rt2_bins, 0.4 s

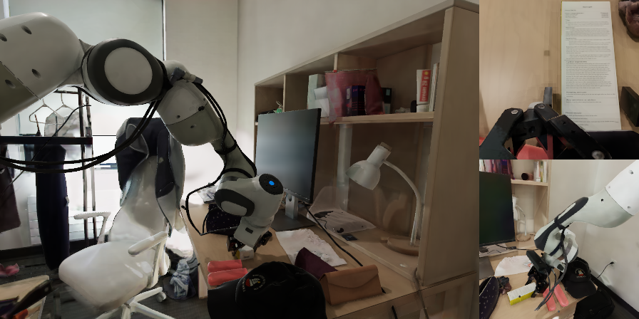R 685 155 15, 13 56 -82, 98 -22 0, 72. Camera 243 -501 432, 54 83 -12, 84 -54 1

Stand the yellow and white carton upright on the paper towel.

0 129 127 127 128 128 128 59
